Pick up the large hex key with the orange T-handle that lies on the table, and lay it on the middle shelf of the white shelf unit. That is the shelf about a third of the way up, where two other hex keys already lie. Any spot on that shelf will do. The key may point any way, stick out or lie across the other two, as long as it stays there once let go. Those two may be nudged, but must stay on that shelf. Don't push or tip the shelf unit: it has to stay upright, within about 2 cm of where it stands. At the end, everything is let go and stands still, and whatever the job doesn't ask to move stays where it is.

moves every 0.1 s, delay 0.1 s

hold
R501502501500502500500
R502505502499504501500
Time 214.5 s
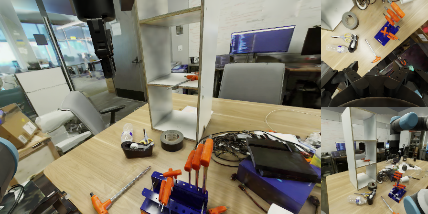C525 R470517332501600500528500404085

R503509503499508501500
R504514504498511502500
R505518505498514503500
R506523506497517504500
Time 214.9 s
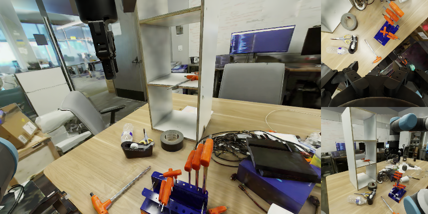C525 R471518333501600500523499403085

R507527507496520504500
R507532508496524504500
R507536509495526505500
R507539509494529505500
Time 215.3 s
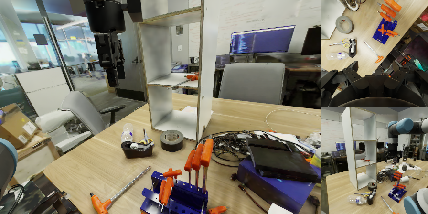C525 R473523335498600497507498400085

R506542509493531505500
R506546509492533505500
R505549509491535504500
R504551508490537504500
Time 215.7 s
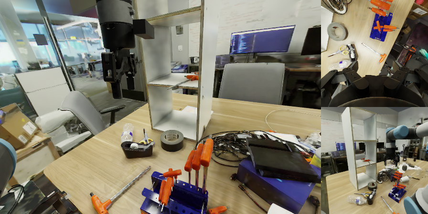C525 R475532337493600494482492402085

R502554508489538503500
R500556507488540503500
R499558506487541502500
R497559505486541502500
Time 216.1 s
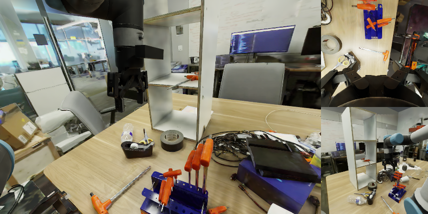C525 R476544340488599488453484413085

R495560503485542501500
R493561502485542501500
R491561500484542500500
R489561499483542499500
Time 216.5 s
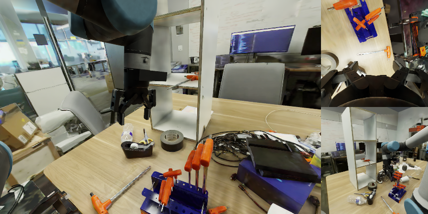C525 R475558341482597482426475437085

R487561497482541498500
R485560495481541498500
R483559494481540497500
R482557492481539496500
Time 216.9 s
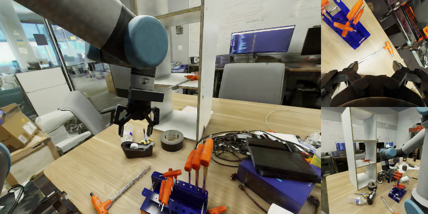C525 R473572341476594476410470470085

R480556491480538496500
R479554490480537495500
R479551489480535495500
R478549488481534494500
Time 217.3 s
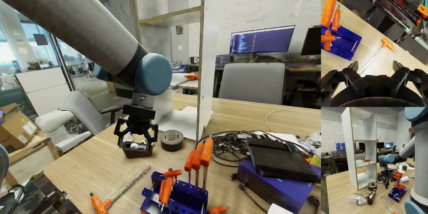C525 R469585340471591470404471505085

R478546487481532494500
R478543486482530494500
R478540486482528494500
R479537486483526494500
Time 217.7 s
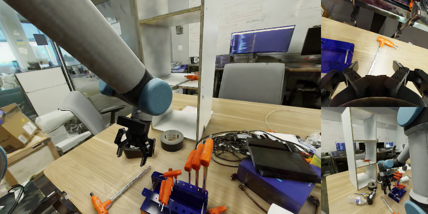C525 R465596337467588465408479535085

R480533486484523494500
R481530487485521495500
R482526487487518495500
R484523489488516496500
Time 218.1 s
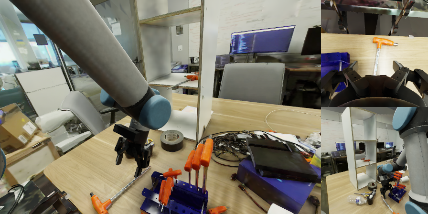C525 R461604335464585461417490555085

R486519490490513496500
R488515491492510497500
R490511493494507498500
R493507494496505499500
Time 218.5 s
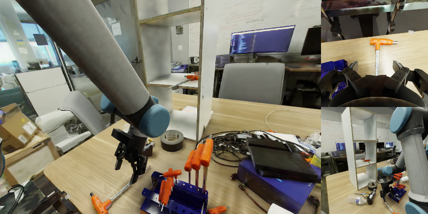C525 R458608333463583458423498564085

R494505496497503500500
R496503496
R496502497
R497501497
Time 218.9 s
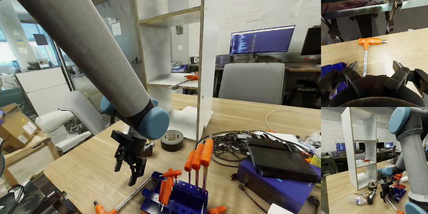C525 R457609332462582458426500567085

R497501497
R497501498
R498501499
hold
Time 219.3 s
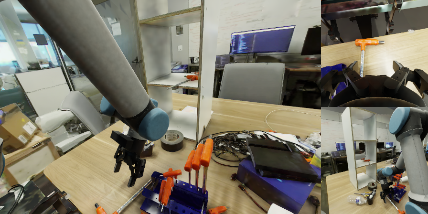C525 R457610332462582457426500567085

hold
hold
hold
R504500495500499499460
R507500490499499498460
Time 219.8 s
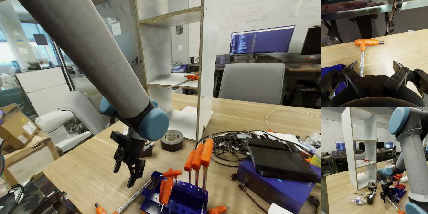C525 R456610331461582457426500567085

R511500485499499497460
R512500484498500497490
R512502482497500495460
R511504481495500494473
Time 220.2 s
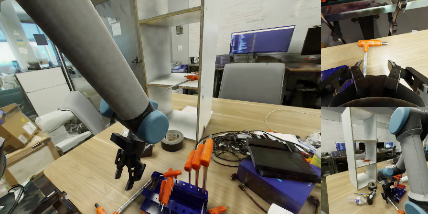C525 R458610328463582455425502566054

R511506480494499492488
R510507479494499492489
R508506484495499493495
R504508486497500495500
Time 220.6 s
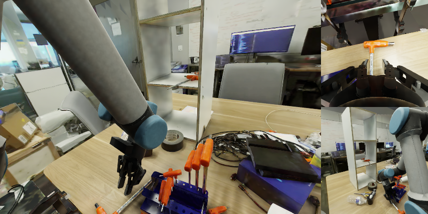C525 R460611324468581452425509566034

R501509489498500497500
R499511490
R498512490
R498511491
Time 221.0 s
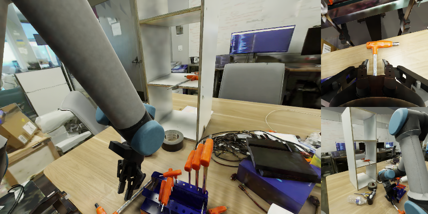C525 R461614321470581450425513565034

R498511491
R498509493
R498508494
R498508495
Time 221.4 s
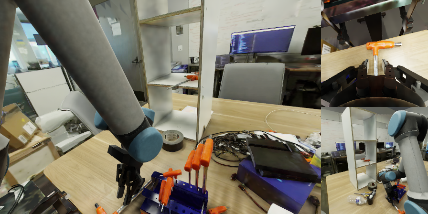C525 R460616319470581450425513565034

R498507496
R498507496
R499507496
R499506496
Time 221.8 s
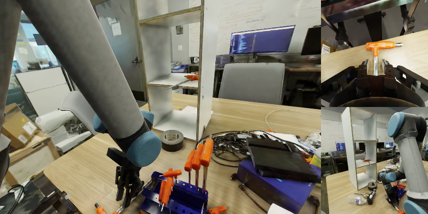C525 R459618318470581450426514565034

R499505497
R499505497
R499504498
R500504498
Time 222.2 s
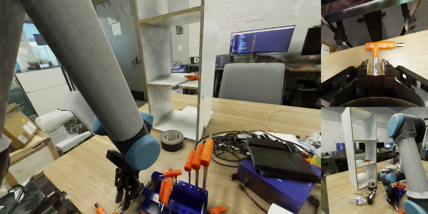C525 R458619317470581450426514565034

R500504498
R500504498
R500504498
R500504498
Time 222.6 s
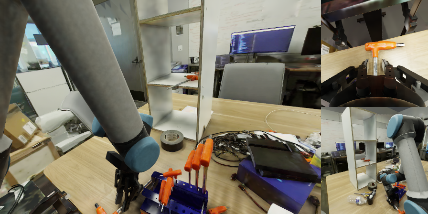C525 R458620317470581450426514565034

R500503498
R500503498
R500503498
R499503498
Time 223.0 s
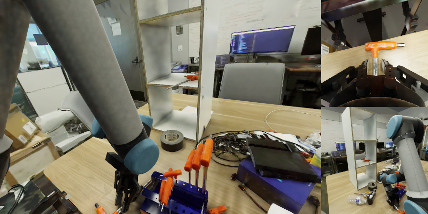C525 R458621316470581450426514565034

R500503498
R500502499
hold
hold
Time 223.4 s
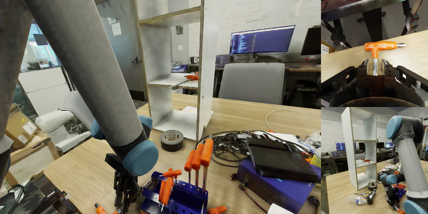C525 R457622316470581450426514565034

hold
R501500500500500500466
R501500500500500500466
R501500500500500500466
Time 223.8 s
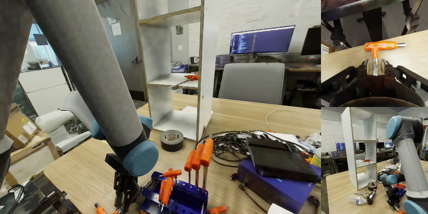C525 R458622316471581450426514565034

hold
R500500500500500500476
R500500500500500500490
R500498500500500500490
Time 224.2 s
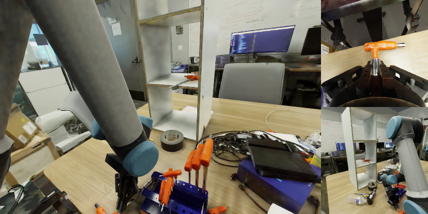C525 R458622316471581449426514565010

R500498501500500499490
hold
hold
hold
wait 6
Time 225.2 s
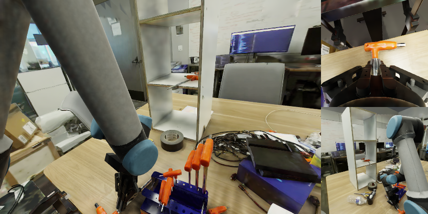C525 R458621316471581450426514565010

R500495499
R500490499
R500485499
R500482500
R501480500500496501490
R501479500500492501490
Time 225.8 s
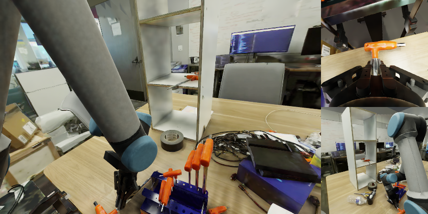C525 R458618316471581449426514565010

R501478500500484500490
R502478500500477500490
R502478500500472500490
R502478500500469500490
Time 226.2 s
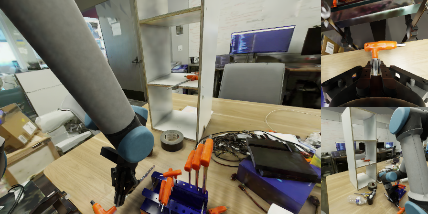C525 R458613316477581446419514557010

R502478500500467500490
R502478500500467500490
R502478500500466500490
R502478500500466500490
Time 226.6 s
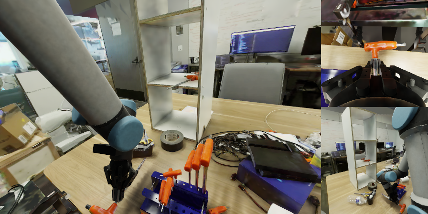C525 R458607315492581442407514533010

R502478500500469500490
R502478500500471500490
R502483500500479500490
R501489500500486500490
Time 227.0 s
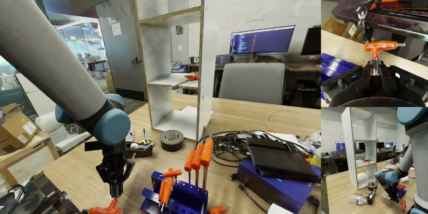C525 R458602315507581442401514508010

R501494500500492500490
R501497501500496500490
hold
hold
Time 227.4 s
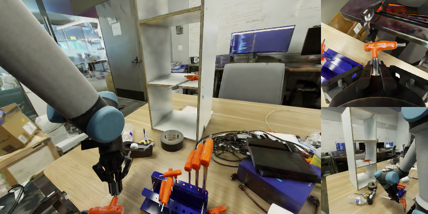C525 R459600315512581443401514499010

hold
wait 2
R501500502500499501490
R502500505501497503490
R503499509502495504490
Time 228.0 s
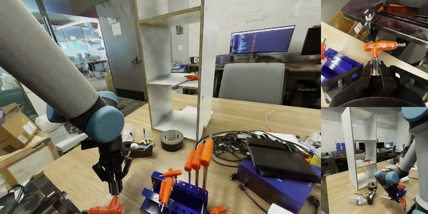C525 R459600316513581443401514498010

R504498513504493506490
R505497517505490508490
R506496521506488509490
R507495525507485510490
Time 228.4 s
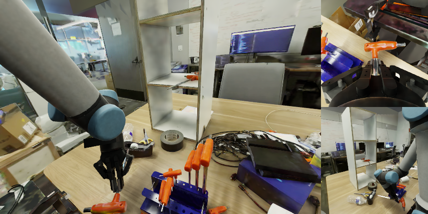C525 R459600318512583446401509492010

R509493529508482511490
R510491533510480512490
R511489536511477512490
R512487539512475512490
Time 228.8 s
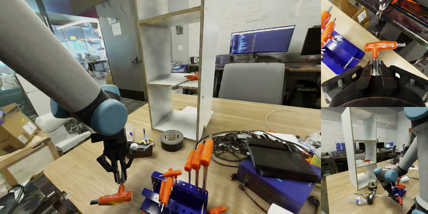C525 R461598325511587453402501478010

R513485541512472512490
R515483544513470512490
R516480546513468511490
R516478548514466511490
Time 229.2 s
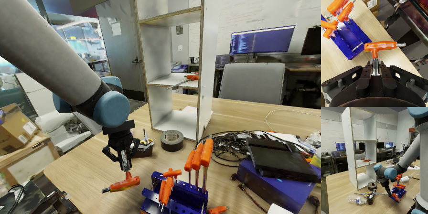C525 R464595334511593464410494457010

R517475549514464509490
R517472550515462508490
R517469551515460506490
R518466552515458505490
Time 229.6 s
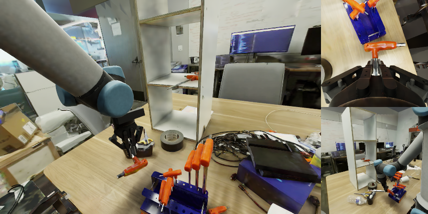C525 R468590346512597479427494431010

R518462552515457503490
R518460552515456501490
R517457551515456499490
R517454550515456496490
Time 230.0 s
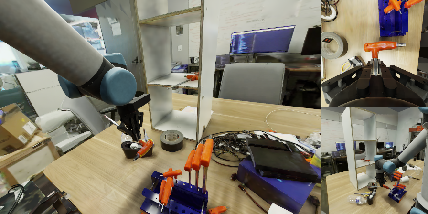C525 R471581358513599495456501410010

R516452549514456494490
R516450547514456492490
R515449545513456491490
R514448543513457489490
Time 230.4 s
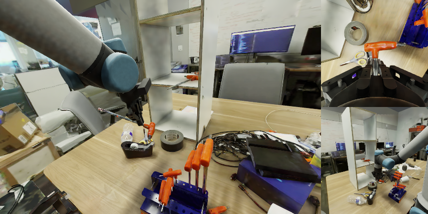C525 R475571370515598512492513401010

R513447541512458488490
R512447539512459486490
R511447536511461485490
R510448533510463484490
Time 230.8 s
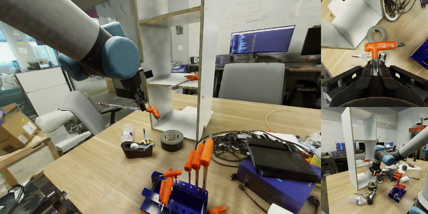C525 R478559380517595528529522407010

R509449531510465484490
R507451528509467484490
R506453525508470484490
R505456522507472485490
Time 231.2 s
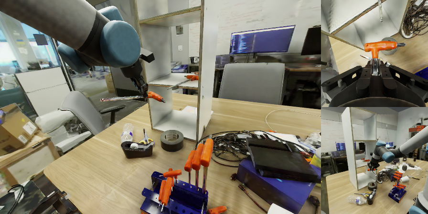C525 R480547387518590541558523422010

R505459519507475485490
R504463517506478486490
R504467514505481488490
R503472512504485490490
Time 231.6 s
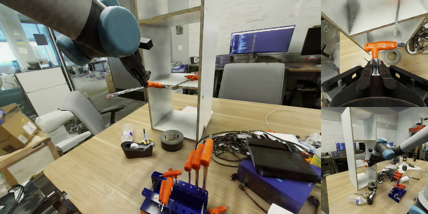C525 R480537392519585549576519438010

R503478509504488492490
R502483507503492494490
R502489504502495496490
R502492503501497498490
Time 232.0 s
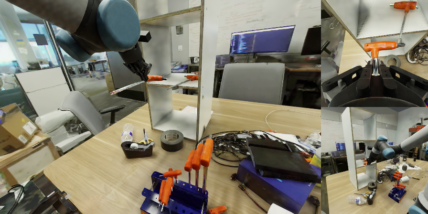C525 R481532394519582554584515448010

R501495502
R501496501
R501497501
R501498500
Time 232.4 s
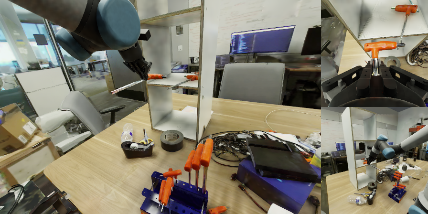C525 R481531395519582554585514449010

R501498500
hold
hold
hold
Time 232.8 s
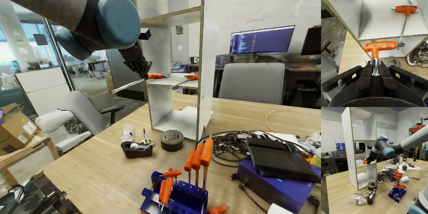C525 R481531395519582555585514449010

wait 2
R506500509
R521500531
R541503561
R559511592
R568522612
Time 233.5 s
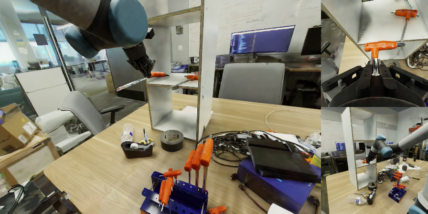C525 R486530401519581555585514449010

R555521592
R550528588
R537528570
R525522549
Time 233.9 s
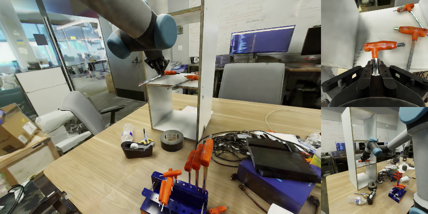C525 R500534424519581555585514449010

R515517532
R508511518
R503507509
R501505505
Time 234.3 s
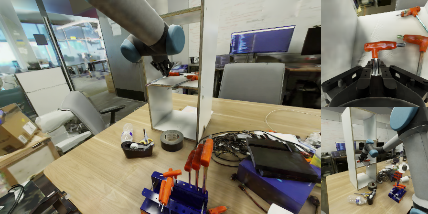C525 R505538434519581555585514449010

R500504503
R500504501
R499503501
hold
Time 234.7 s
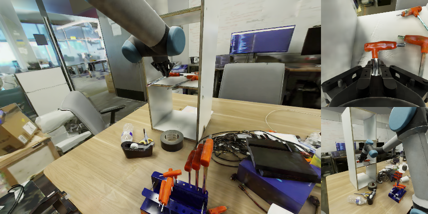C525 R505539435519581555585514449010

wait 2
R500501499
R500502499
R500503499
R500504499
R500505499
R500505499
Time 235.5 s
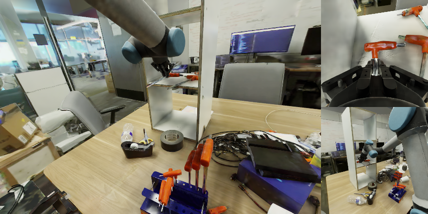C525 R505539435519581555585514449010

R500506499
R500506499
R500506499
R500506498
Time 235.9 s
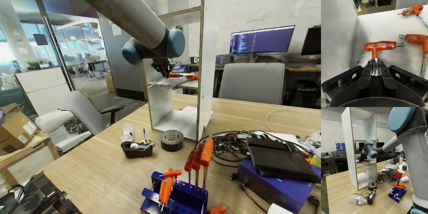C525 R505540435519581555585514449010

R500506498
R500506498
R500505499
R500504499
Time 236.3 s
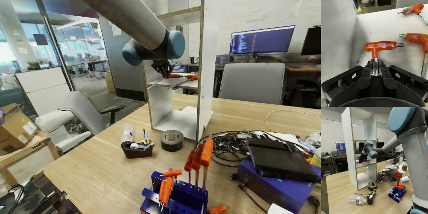C525 R505541435519581555585514449010

R500503499
R500503499
R500503499
R500502499
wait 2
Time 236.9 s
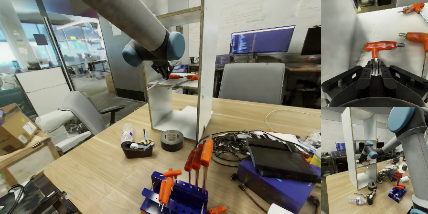C525 R505542435519581555585514449010

hold
R500500499500501500526
R500500500500501500526
R500500500500501500526
